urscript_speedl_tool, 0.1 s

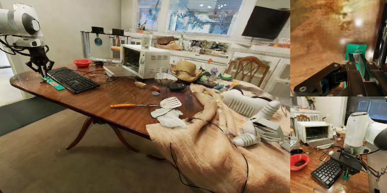R -584 278 713, -1 100 0, 61 0 79, 13. Camera 294, 4 45 89, 100 -9 0

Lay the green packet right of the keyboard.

speedl(in_tool([0.000, 0.000, 0.000, 0.00, 0.00, 0.00]), a=5)
rq_move(255)
